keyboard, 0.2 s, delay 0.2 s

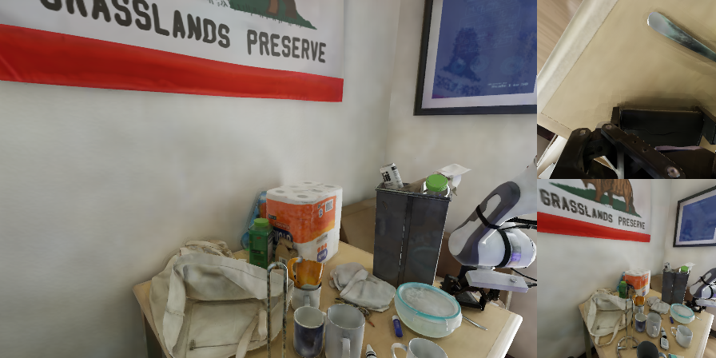R 636 570 770, 2 99 11, -98 0 21, 82. Camera 575, 0 21 98, 100 -1 0

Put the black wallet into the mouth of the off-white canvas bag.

> r30 s9 x40
